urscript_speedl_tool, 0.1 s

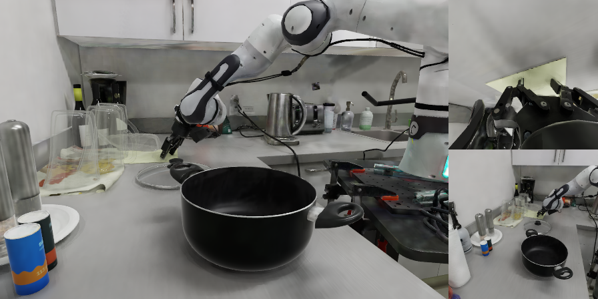R -231 271 1030, -49 86 15, -30 0 -95, 71. Camera 282, 0 23 97, 100 0 0

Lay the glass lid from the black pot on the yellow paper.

speedl(in_tool([0.029, -0.002, -0.017, 0.00, 0.00, 0.00]), a=5)
rq_move(51)
